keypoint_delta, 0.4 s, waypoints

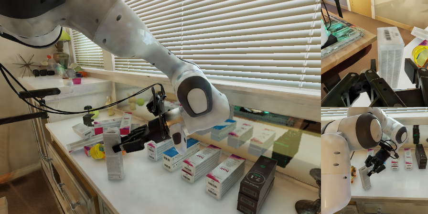R -136 268 501, -93 36 3, 5 4 100, 48. Camera 388, -1 28 96, 100 2 0

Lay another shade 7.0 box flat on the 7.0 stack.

R501502501498497462502501541
